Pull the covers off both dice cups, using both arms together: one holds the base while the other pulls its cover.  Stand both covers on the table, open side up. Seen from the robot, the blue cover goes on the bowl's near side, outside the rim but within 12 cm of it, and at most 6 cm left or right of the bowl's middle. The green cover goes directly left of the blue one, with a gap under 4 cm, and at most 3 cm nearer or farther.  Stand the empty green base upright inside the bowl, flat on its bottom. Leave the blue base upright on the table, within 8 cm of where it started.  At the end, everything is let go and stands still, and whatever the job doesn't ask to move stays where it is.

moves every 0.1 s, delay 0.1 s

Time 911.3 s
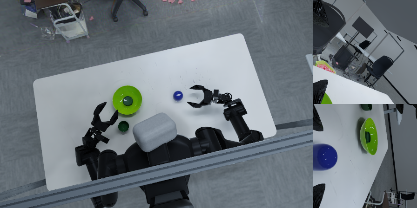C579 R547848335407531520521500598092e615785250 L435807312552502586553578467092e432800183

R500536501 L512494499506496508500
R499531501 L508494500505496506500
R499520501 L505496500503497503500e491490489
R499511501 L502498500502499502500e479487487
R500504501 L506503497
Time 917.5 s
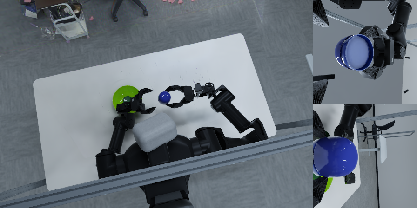C579 R508802318403520486486500599071e621778257 L500792317582444513484500599092e432813227

L529500502
L526498502
L522498502e497498514
L514499502501500500460e490497514
L510503498501502501460
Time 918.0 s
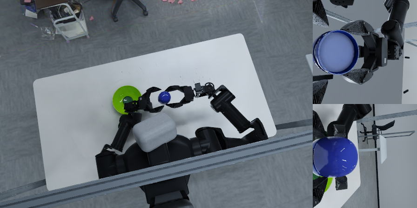C579 R508802318403520486486500599071e621778257 L511791318582444513485500599090e433813232

L504501499500501500460
L502499500500500500475
L501499500500500500474
L501500500500500500474
hold
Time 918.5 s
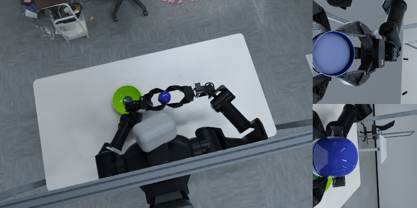C579 R508802318403520487486500599071e621778257 L512792318582445512485500599072e431813234

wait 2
L501498500
L502497500
L502493499
L502489499e487497504
L502484499e484496505
L501481498
L501478499
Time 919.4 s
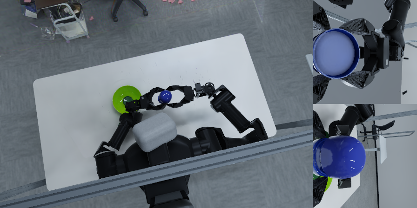C579 R508801318403520486486500599072e621778257 L514786319582445512485500599072e428812235

L501478499
L501482499
L500486499
L499492500e491497504
L499495500e492497505
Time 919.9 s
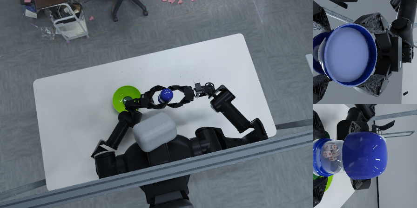C579 R508801318403520486486500599072e621778257 L515778319582444512485500599072e425811235

L500498499
hold
hold
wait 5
R500502500 L497500500
R500503500 L495500499499501500490
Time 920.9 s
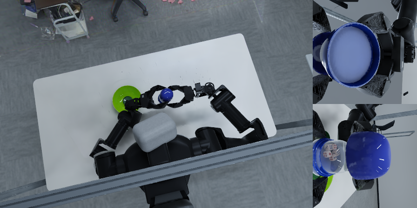C579 R507802318403520486486500599072e621778257 L515777318582445512485500599072e422810236

R501510501 L489499498495503502490
R503515502500501500490 L484499498492504503490
R506523505500503499490 L480499498486507505490
R509528507500504498490 L481499498480509507490
R515533510499506498490 L484499496474510509490
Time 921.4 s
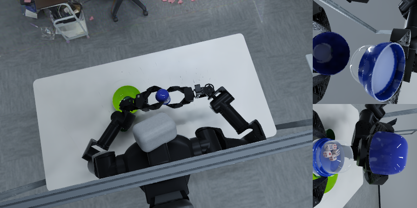C579 R509809319403521489488499599072e619780255 L508777318586451514494518598072e411805234

R518533513500507498490 L487499494470512509490
R521535514499508497490 L488499490468511509490
R522534515499508497490 L487500490467509510490
R523534516499509497490e491512488 L484501486466508509490
R523534516500509497490e489513489 L481501486465505508490
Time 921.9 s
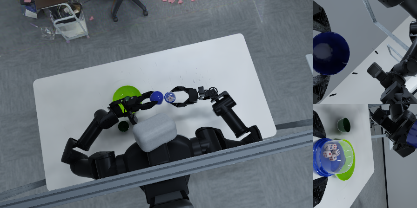C579 R519826326404526501501500600072e617784251 L501777314595474520505572569072e390790232

R523533516500509497490 L480508485464503508490
R523533517499509497490 L479514484464502508490
R522533516499508497490 L479526484463500507490
R520533515500508497490 L480536484463498506490
R516533512500507498490 L481549483462495506490e490480480
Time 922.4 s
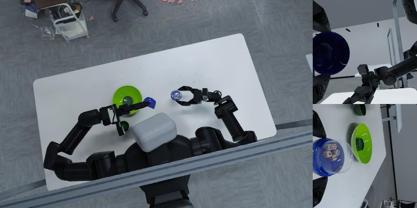C579 R530844333406532515516500599072e612790248 L491783307597501526497600507072e378773227

R512534509499505498490 L481555482461494505490e493483480
R507533506 L480557482461491504490
R504530504e479518506 L479559483462489505490
R501525503e480517505 L481559480462488504490
R501520504 L482558480462486503490
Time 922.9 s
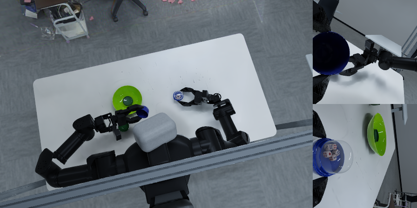C579 R534860336408535519521500598072e604797250 L480811300591529530495580440072e374762219

R501514503 L482558479463484503490
R500512501 L482557479464483503490
R500508501 L484556480466482502490
R500507501 L486555483468481502490
R500506500 L491549486474483502490
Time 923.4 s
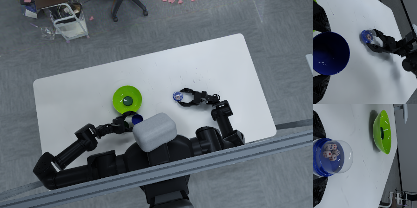C579 R534867337408534520521500598072e599801253 L469841292578554531519526405072e373759215

R500506500 L496543490480486501490e510525492
R500504500 L500533494487490500490e511526491
R500502501 L500525499493493500490
R500501500500501500522 L501517501497497500490
R501501500500501500522 L501514500
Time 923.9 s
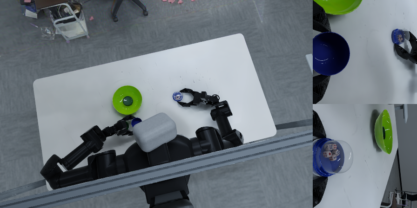C579 R534869337408534520522500598072e598801254 L467859289571564529537501407072e377768213

R501501500500500500519 L501511499
R501500500500500500509 L501509500
L502506500500500499514
L502503500500500499514
L501501500500500500512
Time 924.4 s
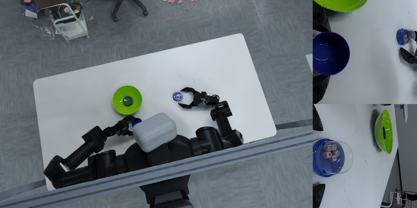C579 R534869337408534520522500598093e598801253 L467864289571564529538500407080e379772212

L501501500500500500506
hold
hold
hold
hold
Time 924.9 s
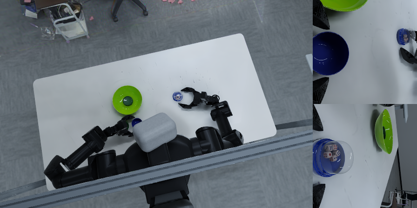C579 R534869337408534520522500598093e598801253 L467864289571564529538500407085e378772212

R503499500 L498497499
R506498499 L497494499
R518495496 L490484496
R527492493 L485474494
R536487492 L477468493500497501500
R541483490 L473464492500495501500
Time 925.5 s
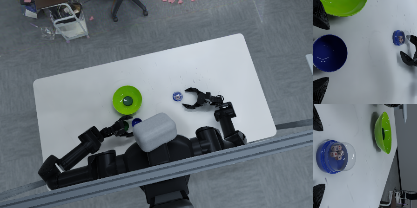C579 R542866335408534521522500598093e602799252 L463856288571563530539500408085e375762213

R537475491 L469470491500491501507
R531470492 L467476492500487501507
R522471493 L471487489498487501506
R516475494e512486487 L476493490498489501500
R509484496e505493491 L485497493498492501500
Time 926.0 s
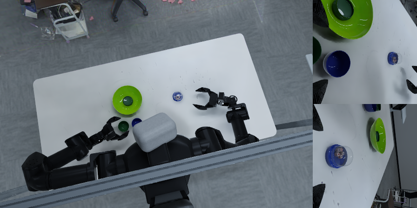C579 R558853332408534521522500598093e612790246 L449842286563563545557501418092e370734218

R505490499 L491500495498495501500
R501497499 L498500497
R500499499 L499500498
hold
hold
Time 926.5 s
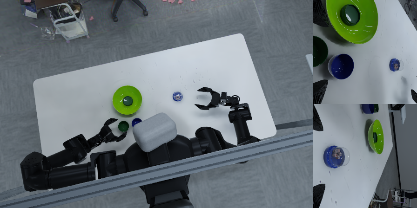C579 R560849331408534521522500598093e613788244 L445841285560564548562501422092e370730219

hold
hold
hold
hold
hold
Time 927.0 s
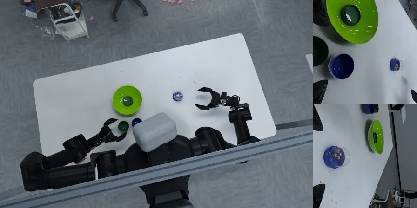C579 R560849331408534521522500598093e613788244 L445841285560564548562500422092e370729219

hold
hold
hold
hold
hold
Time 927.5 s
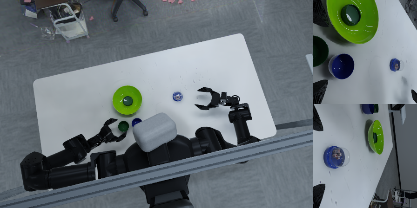C579 R560849331408534521522500598093e613788244 L445841284560564548562500422092e370729219

done
